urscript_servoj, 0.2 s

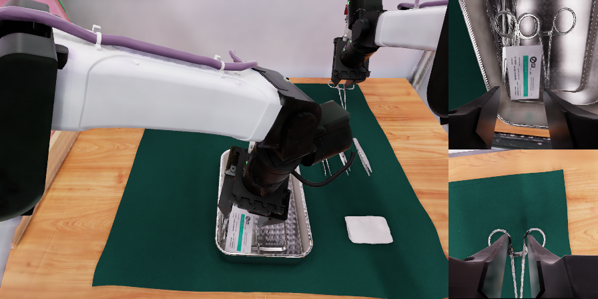R joints 3 139 117 -23 9 6, 615 -300 71, 70 -12 -71, -14 -99 3, 25. L joints -63 123 98 -62 -22 -53, 212 -34 58, 34 14 -93, -13 -97 -20, 54. Camera -69 -10 494, 71 2 -70, 2 -100 -1
servoj([0.0454, 2.4184, 2.0436, -0.4090, 0.1594, 0.1090]) # right
rq_move(182) # right
servoj([-1.1068, 2.1520, 1.7035, -1.0874, -0.3854, -0.9257]) # left
rq_move(95) # left

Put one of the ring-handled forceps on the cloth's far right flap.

servoj([0.0167, 2.5435, 2.1778, -0.4219, 0.0820, 0.0823]) # right
rq_move(255) # right
servoj([-1.1181, 2.1661, 1.6912, -1.0788, -0.4110, -0.9378]) # left
rq_move(92) # left
